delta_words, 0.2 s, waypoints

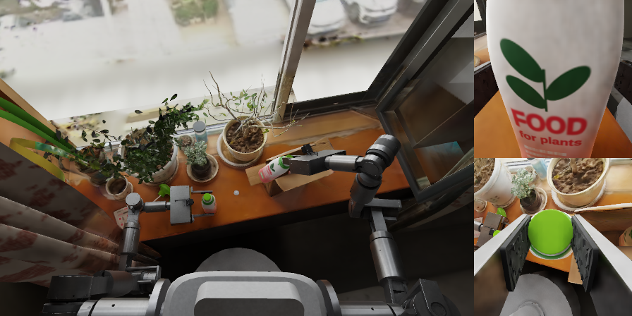R 192 893 407, -51 76 39, 85 37 39, 30. L -109 1221 342, 99 11 10, 10 1 -99, 94. Camera 1309, 1 91 42, 100 -1 0

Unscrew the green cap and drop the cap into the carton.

R right 9 down 1 near 3 tipaway 4 tipright 3 close 30 L right 0 tipaway 0 close 40
